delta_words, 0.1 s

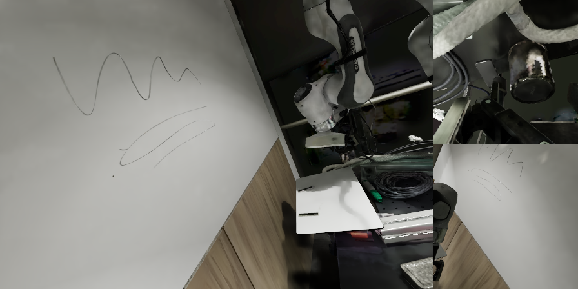R 414 389 725, 36 90 26, -61 1 80, 78. Camera 462, -9 18 98, 90 43 0

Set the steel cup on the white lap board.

R right 11 down 37 away 12 tipaway 0 close 1
